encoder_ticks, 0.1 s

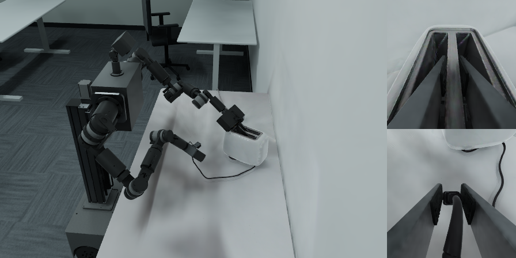R joints 141 -72 22 108 35 -70 -149, 433 -112 95, 46 49 -74, 73 -68 0, 24. L joints -137 -106 147 -60 2 50 -39, 668 6 174, 74 -40 -55, -48 -88 0, 14. Camera 543 -1561 1262, -8 82 -56, 99 10 0
3652,1229,2300,3280,2445,1246,352,24,494,839,3718,1367,2066,2618,1607,14

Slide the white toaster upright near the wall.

3652,1229,2300,3280,2445,1246,352,0,492,815,3743,1395,2105,2620,1550,0
